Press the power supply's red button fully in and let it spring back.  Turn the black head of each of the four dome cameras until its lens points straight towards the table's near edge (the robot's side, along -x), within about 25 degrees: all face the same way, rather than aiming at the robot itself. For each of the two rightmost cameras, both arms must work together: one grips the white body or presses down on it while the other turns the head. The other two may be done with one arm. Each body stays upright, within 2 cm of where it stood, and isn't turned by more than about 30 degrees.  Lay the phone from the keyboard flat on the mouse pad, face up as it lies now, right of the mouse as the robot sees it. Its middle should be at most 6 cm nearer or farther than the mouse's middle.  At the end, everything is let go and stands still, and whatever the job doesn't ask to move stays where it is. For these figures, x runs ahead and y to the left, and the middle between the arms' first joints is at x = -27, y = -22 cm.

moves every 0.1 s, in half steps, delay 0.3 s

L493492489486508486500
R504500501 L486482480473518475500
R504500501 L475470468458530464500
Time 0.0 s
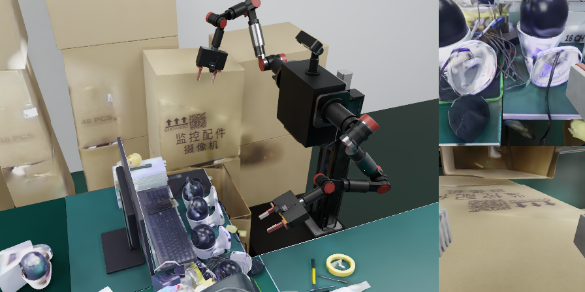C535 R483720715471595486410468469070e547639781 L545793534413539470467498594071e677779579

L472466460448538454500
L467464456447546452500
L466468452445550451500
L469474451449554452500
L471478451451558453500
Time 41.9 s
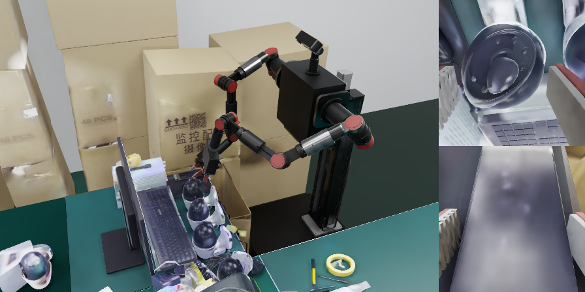C535 R464833665426562475469500595059e514716696 L483787603476597505511508401048e560737566

hold
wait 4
R504472499500498500500
R510446497500496500500
R523424472500480500500
R541412449501466498500
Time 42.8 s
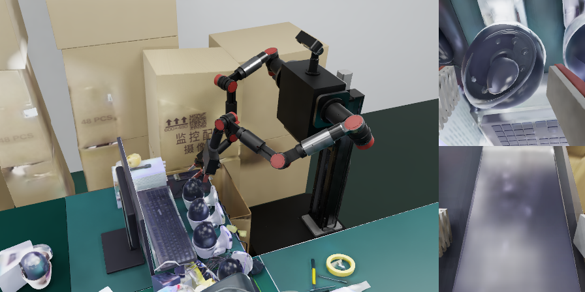C535 R464832666426563476469500595070e514714696 L484787603476597505510508401048e560737567

R551414433500458500492
R559420423497452503492
R562432416493452508481
R562442409489454513483
R560466402482462515477
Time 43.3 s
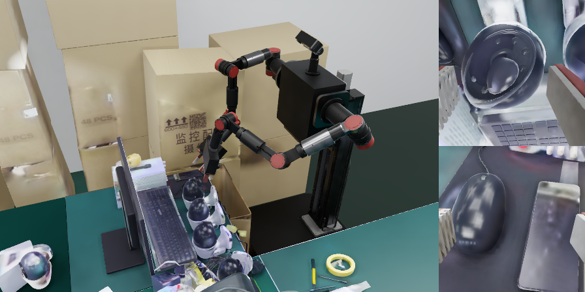C535 R472814658434564461449500586066e515696695 L484787603476597505510508401048e560737567

R555484399478470515483
R549498411479476516477
R541502419479482516482
R534504434485486512480
R529504447488488511486e504548495
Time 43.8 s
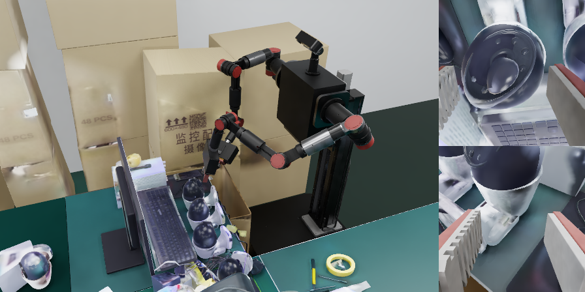C535 R490802630449547428420503559031e519696692 L484787603476597505510508401048e560737567

R520502461488492509489e500540500
R516502472492494506495
R510500484497496503500
R504500495
hold
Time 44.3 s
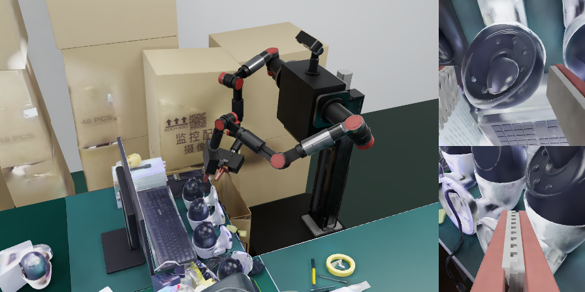C535 R497802615453532418413501550000e521709688 L484787603476597505510508401048e560737567

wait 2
R490510492499502502500
R478520486
R479528482
R483530477
R491526484 L491518501498494499500
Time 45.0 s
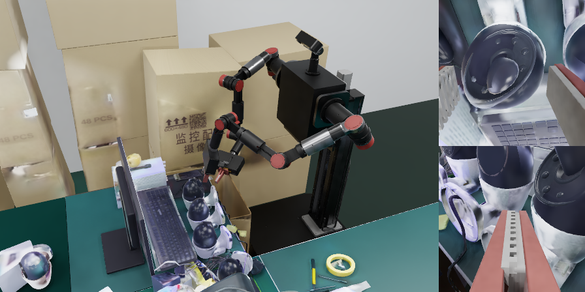C535 R496803612453530417413501549000e522712688 L484787603476597505510508401048e560737567

R496518492 L480538503499488497500
R497514497 L483538507501492498500
R496514499 L488534504
R496512499 L491528501501500498486
R496514501 L495522502501500498486
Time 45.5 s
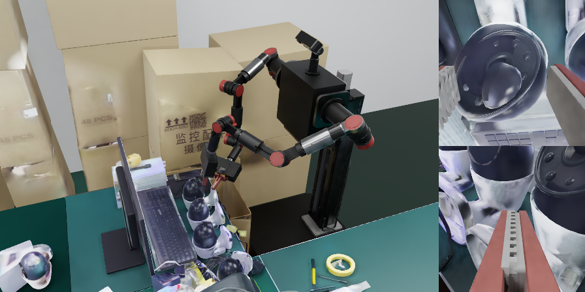C535 R493809608453529417413500550000e522719689 L482792603477597504515507401048e560736569

R499512502 L497510503502494501485
R501508503 L499502504502488501489
R501506503 L500500506504476499495
R501506503 L500500513509466499500
R501506503 L498500512509466499500
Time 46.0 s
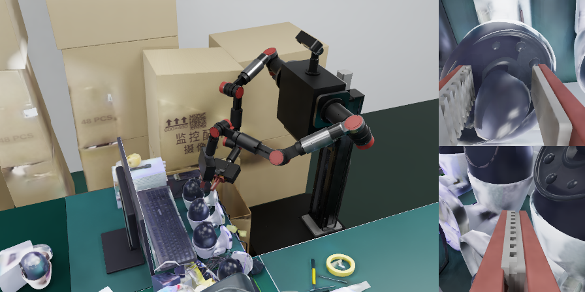C535 R492810607453527416413501550000e522721689 L480798603478597504518508402031e560736572

R503508503 L496500511507468498500
R501508504 L498500506504482499519
R501506504 L499500502500498500519
R503506503 L500502500500500500511
R501506503
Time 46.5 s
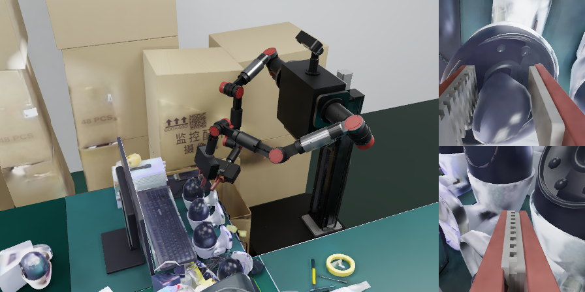C535 R492810607453527416413501550000e522721689 L479798606478597504546514412032e560736575

R501508503
R501506503
R502476505502500501514 L506472500
R504444506502500501509 L513446498
R513438530500500500533 L521432495500500500511
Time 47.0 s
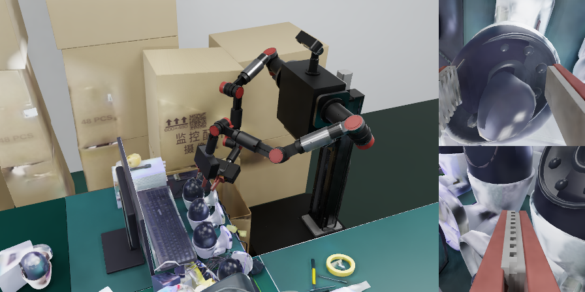C535 R492810607453527416413501550000e522721689 L479798607477597504546515413046e560737575

R519442554500500500529 L527426490500500500511
R519458554502500501540 L530442487500500500517
R517470547500500500539e484472516 L530456487500500500513e505512493
R510486527500500500527e487490512 L517478493500500500505e504510501
R500498506500500500514 L503498497
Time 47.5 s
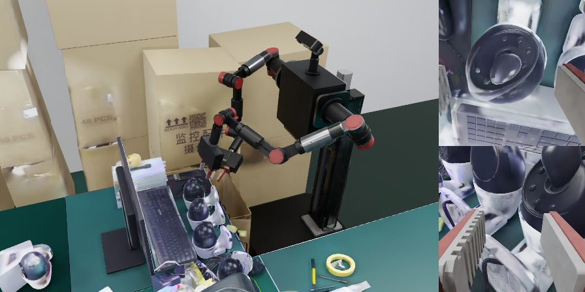C535 R495799616452530417413500550038e521708689 L484783605477597504546515413061e559735572

hold
hold
hold
hold
hold
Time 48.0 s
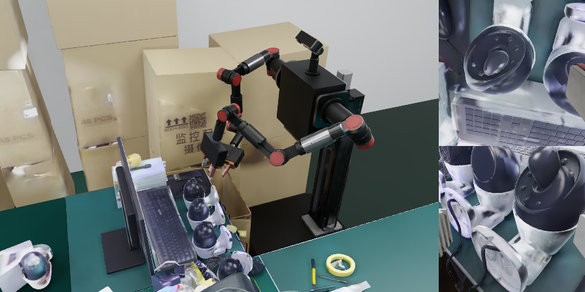C535 R496796621452530418413500550070e519705691 L487778604477597504547514413070e560737571

hold
hold
hold
hold
hold
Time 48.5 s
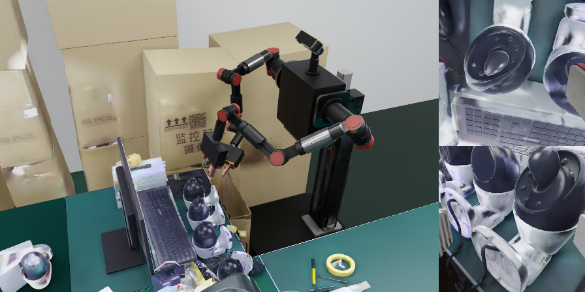C535 R496796621452530417413500550070e519705691 L487778604477597504547515413070e560737571

hold
hold
hold
hold
hold
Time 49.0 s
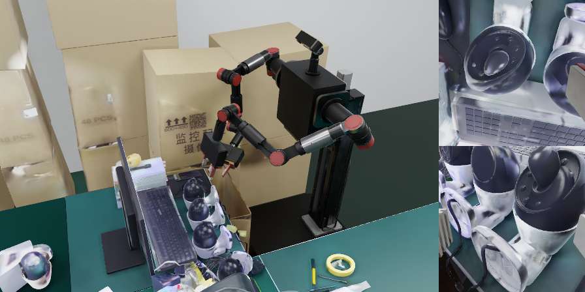C535 R496796621452530417413500550070e519705691 L487778604477597504547515413070e560737571

done
